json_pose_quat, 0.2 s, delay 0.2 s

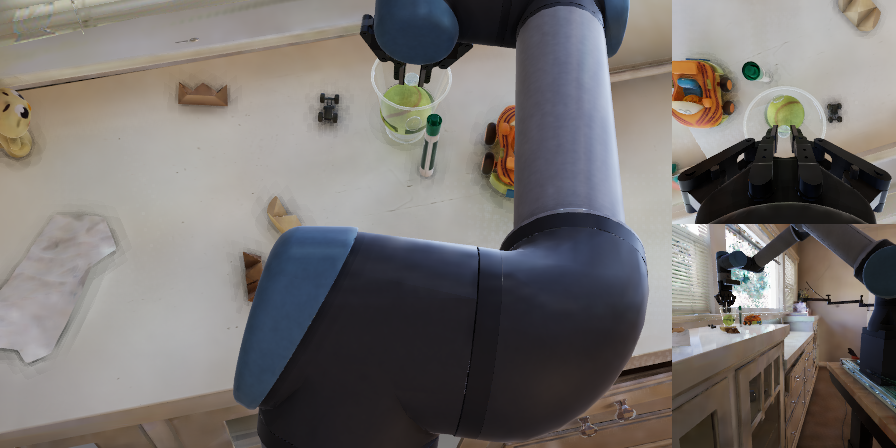R 688 -402 99, 0 0 -100, 64 77 0, 17. Camera 162 25 1004, 39 -24 -89, -52 -86 0
{"arm": {"position": [0.688, -0.402, 0.099], "rotation": [0.001, -0.341, -0.940, 0.002], "gripper": 0.017}}

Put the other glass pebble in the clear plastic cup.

{"arm": {"position": [0.688, -0.401, 0.099], "gripper": 0.030}}
